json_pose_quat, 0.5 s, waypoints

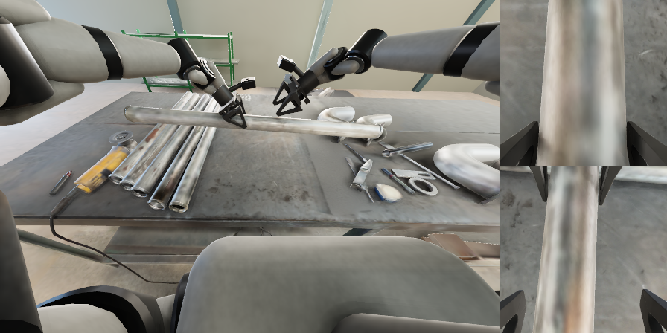R 552 -44 258, 2 71 -71, 100 3 6, 75. L 541 74 209, -2 -60 -80, -100 -1 3, 57. Base. Camera 64 59 462, 70 -2 -72, 0 -100 2
{"right": {"position": [0.552, -0.044, 0.258], "rotation": [0.256, -0.634, -0.672, -0.284], "gripper": 0.075}, "left": {"position": [0.541, 0.074, 0.209], "rotation": [0.233, 0.676, -0.665, 0.214], "gripper": 0.057}, "base": [0.000, 0.000, 0.000]}

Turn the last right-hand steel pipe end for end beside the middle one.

{"right": {"position": [0.533, -0.079, 0.295], "rotation": [0.246, -0.669, -0.636, -0.295], "gripper": 0.076}, "left": {"position": [0.555, 0.077, 0.215], "rotation": [0.229, 0.726, -0.604, 0.235], "gripper": 0.016}, "base": [0.000, 0.000, -0.001]}
